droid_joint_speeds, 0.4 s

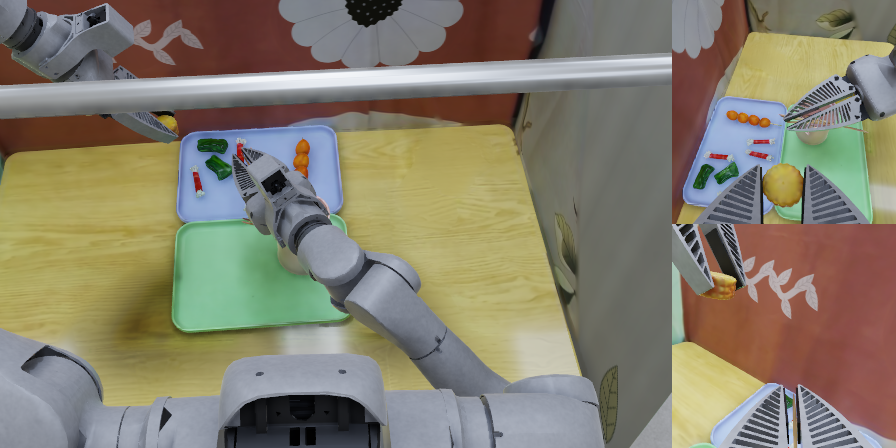R joints -59 -16 -40 -136 15 -62 -18, 571 103 209, 85 44 -29, 52 -82 24, 10. L joints -64 52 144 -79 -67 12 -69, 569 211 297, 9 -57 -82, -99 -16 0, 38. Camera -236 -16 1149, 58 -2 -81, -4 -100 0

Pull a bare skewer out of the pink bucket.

[-0.04, -0.06, -0.02, -0.01, 0.02, 0.06, -0.04, 0.91, 0.00, 0.00, 0.00, 0.00, 0.00, 0.00, 0.00, 0.78]
